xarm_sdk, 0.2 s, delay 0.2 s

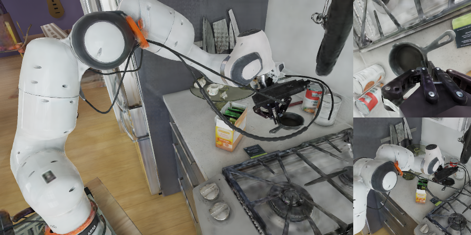R 707 -210 95, 25 -26 -93, -67 65 -36, 8. Camera 38 -491 576, 50 67 -55, 75 -65 -10
arm.set_servo_cartesian([707.2, -209.9, 94.6, -159.1, -0.7, -134.6])
arm.set_gripper_position(84)

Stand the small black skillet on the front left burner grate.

arm.set_servo_cartesian([704.7, -208.7, 104.4, -157.9, -0.5, -135.4])
arm.set_gripper_position(3)
